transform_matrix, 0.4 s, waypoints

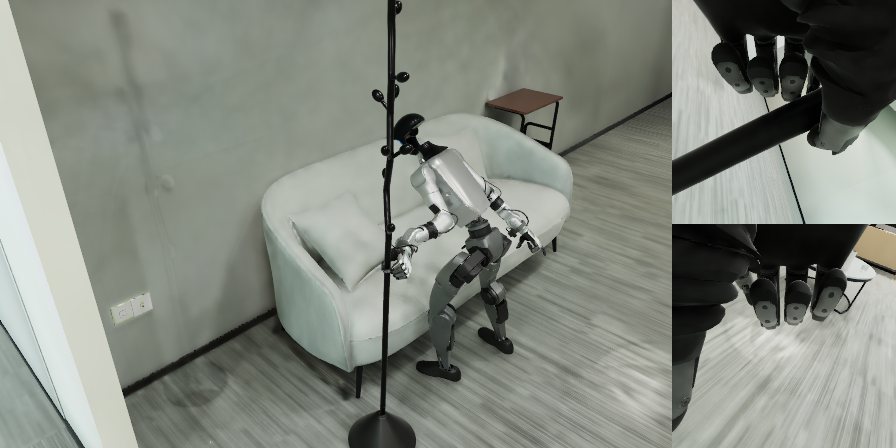R -364 -214 573, 17 -2 -99, 99 3 17, 91, tips -27 -51 133, -35 -166 122, -3 -86 83, 11 -90 81, 23 -97 75. L -56 556 847, 61 79 -1, -79 61 -2, 11, tips 6 87 131, 7 113 133, 9 90 85, 21 93 81, 32 98 73. Camera -759 1975 1915, 46 -74 -49, -86 -51 -3
right matrix: -0.029 0.985 0.170 -0.364 0.999 0.034 -0.023 -0.214 -0.028 0.169 -0.985 0.573; gripper: 0.091; thumb: -0.027 -0.051 0.133; index: -0.035 -0.166 0.122; middle: -0.003 -0.086 0.083; ring: 0.011 -0.090 0.081; little: 0.023 -0.097 0.075
left matrix: 0.009 -0.794 0.607 -0.056 -0.014 0.607 0.794 0.556 -1.000 -0.016 -0.005 0.847; gripper: 0.011; thumb: 0.006 0.087 0.131; index: 0.007 0.113 0.133; middle: 0.009 0.090 0.085; ring: 0.021 0.093 0.081; little: 0.032 0.098 0.073

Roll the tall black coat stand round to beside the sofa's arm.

right matrix: -0.030 0.985 0.169 -0.365 0.999 0.034 -0.023 -0.214 -0.029 0.169 -0.985 0.574
left matrix: 0.008 -0.789 0.614 -0.056 -0.019 0.614 0.789 0.571 -1.000 -0.018 -0.010 0.841; gripper: 0.000; index: 0.007 0.112 0.133; middle: 0.009 0.090 0.084
